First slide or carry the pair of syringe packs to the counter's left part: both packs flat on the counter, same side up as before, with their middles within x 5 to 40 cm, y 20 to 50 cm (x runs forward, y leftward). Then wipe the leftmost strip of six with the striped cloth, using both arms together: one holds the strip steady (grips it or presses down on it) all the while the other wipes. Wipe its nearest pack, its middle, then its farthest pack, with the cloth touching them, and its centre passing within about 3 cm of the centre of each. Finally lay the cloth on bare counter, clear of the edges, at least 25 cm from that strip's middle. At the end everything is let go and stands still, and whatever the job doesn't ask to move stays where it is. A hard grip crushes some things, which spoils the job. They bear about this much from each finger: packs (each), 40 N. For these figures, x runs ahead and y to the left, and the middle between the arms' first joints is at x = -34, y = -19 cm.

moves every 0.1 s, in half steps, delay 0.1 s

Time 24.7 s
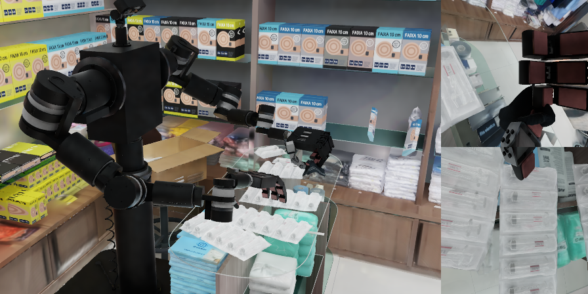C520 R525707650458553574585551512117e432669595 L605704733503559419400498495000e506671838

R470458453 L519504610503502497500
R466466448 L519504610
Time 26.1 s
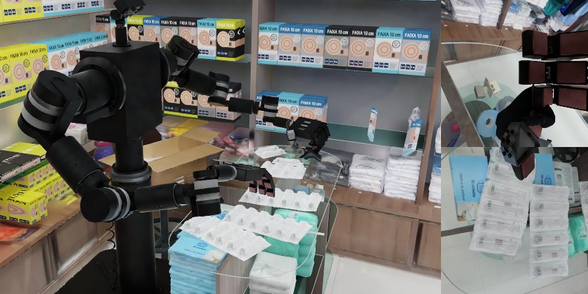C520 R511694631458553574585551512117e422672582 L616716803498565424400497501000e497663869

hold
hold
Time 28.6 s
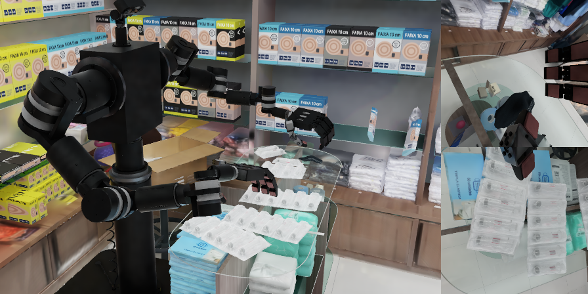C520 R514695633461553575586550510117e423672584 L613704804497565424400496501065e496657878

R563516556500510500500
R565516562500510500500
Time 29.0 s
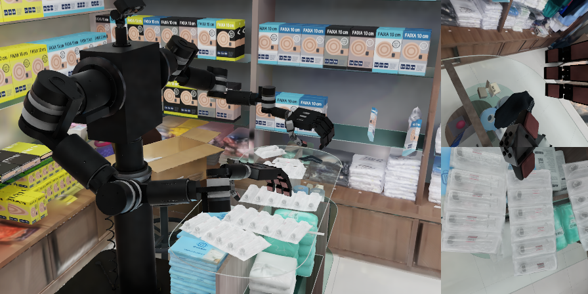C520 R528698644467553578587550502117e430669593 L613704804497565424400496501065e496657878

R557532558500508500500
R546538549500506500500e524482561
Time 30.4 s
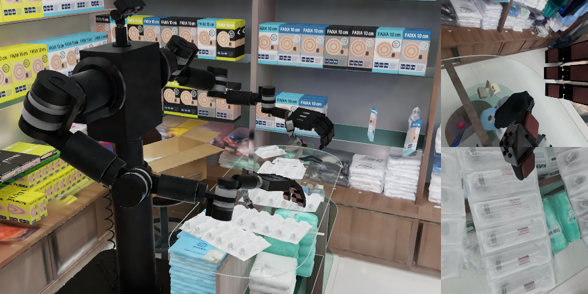C520 R540714657476552582586550493117e433668609 L613704804497565424400496501065e496657878

R485504493500508500500
R488504496
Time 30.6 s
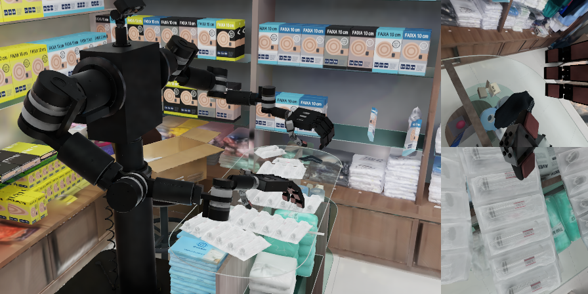C520 R538714656479552583586550490117e430671608 L613704804497565424400496501065e496657878

R492504496497502499500
R497502497
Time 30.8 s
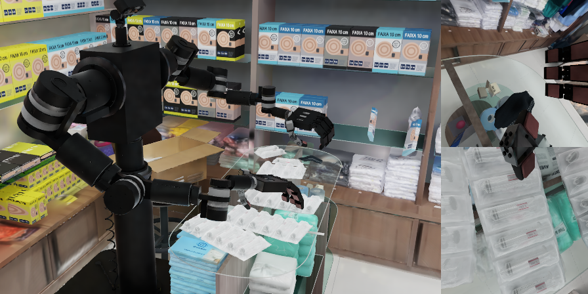C520 R537714656481553583586550489117e428673608 L613704804497565424400496501065e496657878

hold
hold
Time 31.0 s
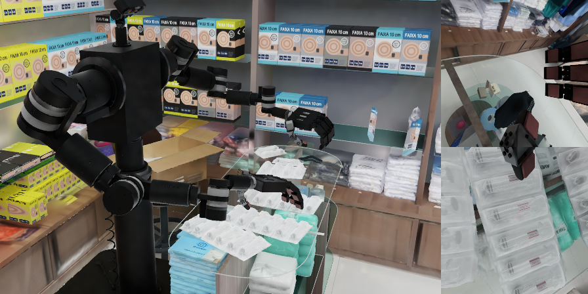C520 R537714656481553583586549488117e428673608 L613704804497565424400496501065e496657878

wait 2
R498482501
R497464499
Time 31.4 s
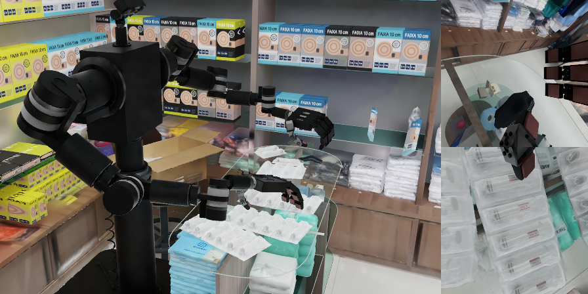C520 R536713656481553583586550488117e428673608 L613704804497565424400496501065e496657878

R487448488
R475436479
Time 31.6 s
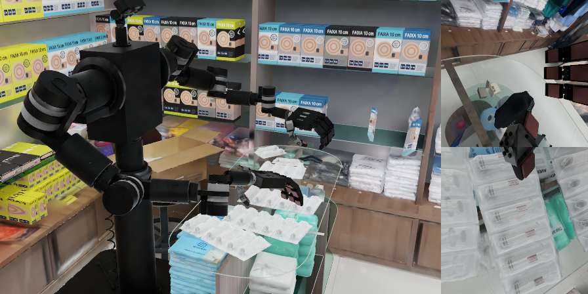C520 R535708655481553583586550488117e428673606 L613704804497565424400496501065e496657878

R464446466
R455454459
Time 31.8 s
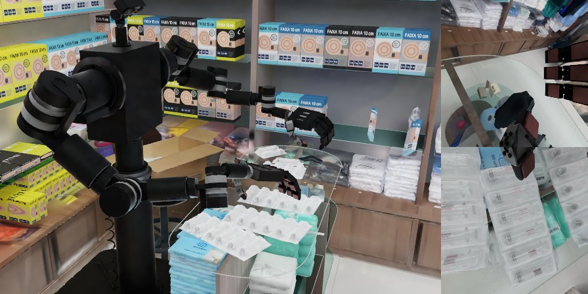C520 R532702653481553583586550488117e426674603 L613704804497565424400496501065e496657878

R456466461
R459476464
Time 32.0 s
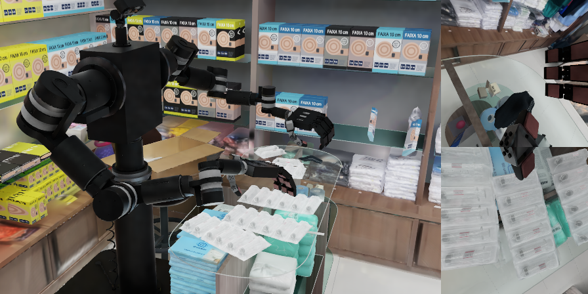C520 R527697649481553583586550488117e423676599 L613704804497565424400496501065e496657878

R469484473
R480490480
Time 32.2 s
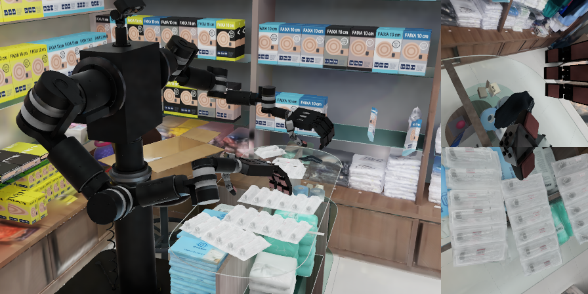C520 R523694645481553583586549488117e421677596 L613704804497565424400496501065e496657878

R490496491
hold
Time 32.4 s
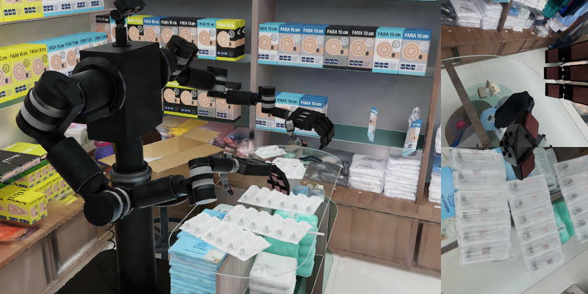C520 R521693644481553582586549488117e419678594 L613704804497565424400496501065e496657878

hold
hold
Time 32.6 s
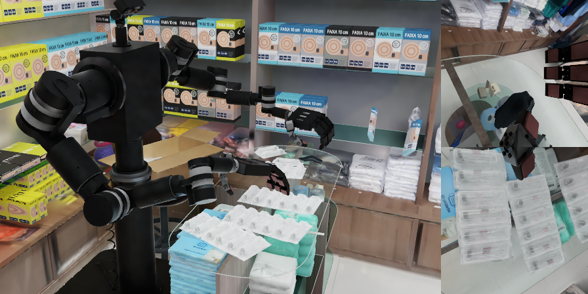C520 R521693643481553582586549488117e419678594 L613704804497565424400496501065e496657878

hold
hold
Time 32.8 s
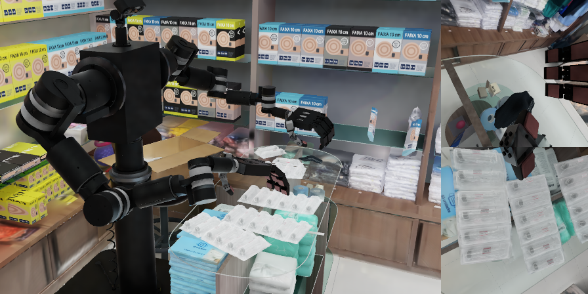C520 R521693643481553582586549488117e419678594 L613704804497565424400496501065e496657878

hold
hold
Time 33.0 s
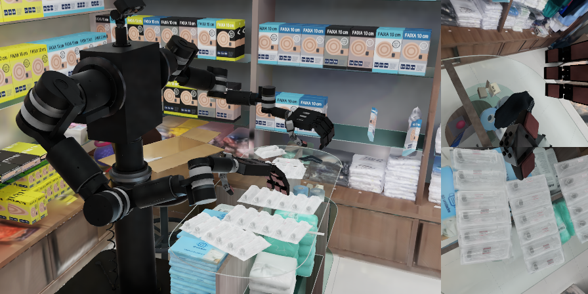C520 R521693643481553582586549488117e419678594 L613704804497565424400496501065e496657878

hold
hold
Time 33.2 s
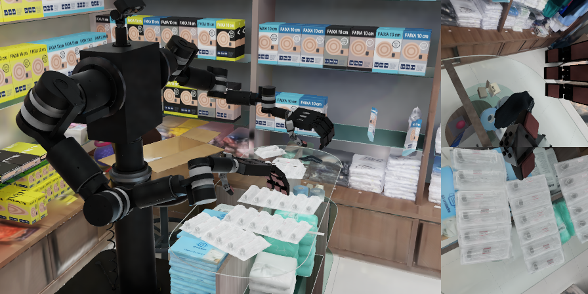C520 R521693643481553582586549488117e419678594 L613704804497565424400496501065e496657878

hold
hold
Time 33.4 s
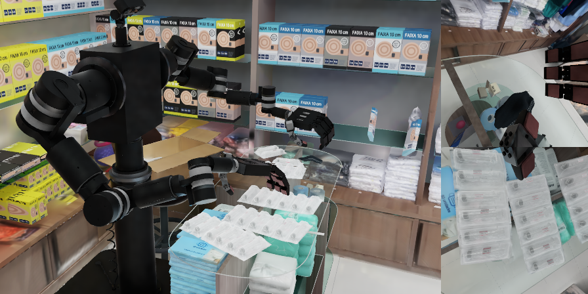C520 R521693643481553582586549488117e419678594 L613704804497565424400496501065e496657878

hold
hold
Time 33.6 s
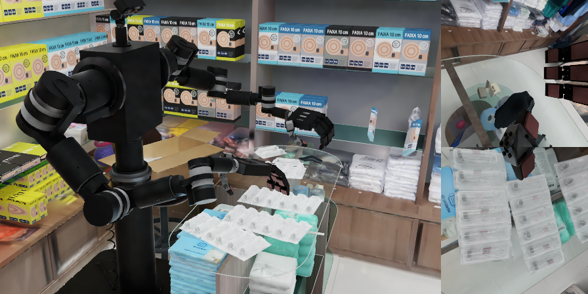C520 R521693643481553582586549488117e419678594 L613704804497565424400496501065e496657878

done
